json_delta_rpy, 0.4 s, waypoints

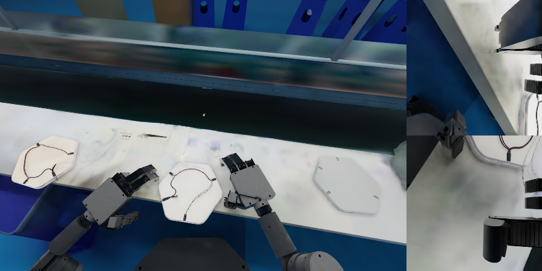R 426 -156 32, 8 16 -98, -98 22 -4, 124, tips -60 -28 152, -103 -169 146, -78 -189 142, -6 -90 64. L 403 186 -9, 12 -28 -95, 93 -31 21, 124, tips -62 49 146, -91 186 128, -72 216 121, -11 105 33. Camera 244 -41 623, 56 -1 -83, -1 -100 1

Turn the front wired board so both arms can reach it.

{"right": {"position": {"x": -0.1, "y": -0.1, "z": -3.8}, "rotation": {"roll": -0.1, "pitch": 0.1, "yaw": 0.0}, "thumb": {"thumb_x": -0.1, "thumb_y": -0.2, "thumb_z": 0.0}, "index": {"index_x": -0.4, "index_y": -0.5, "index_z": -0.1}, "middle": {"middle_x": -0.4, "middle_y": -0.5, "middle_z": -0.1}, "ring": {"ring_x": 0.0, "ring_y": 0.0, "ring_z": -0.1}}, "left": {"position": {"x": -0.2, "y": 0.0, "z": -0.1}, "thumb": {"thumb_x": 0.6, "thumb_y": 0.3, "thumb_z": -0.2}, "index": {"index_x": 0.5, "index_y": -0.8, "index_z": 0.2}, "middle": {"middle_x": -0.1, "middle_y": 0.1, "middle_z": 0.0}, "ring": {"ring_x": -0.1, "ring_y": 0.0, "ring_z": -0.4}}}
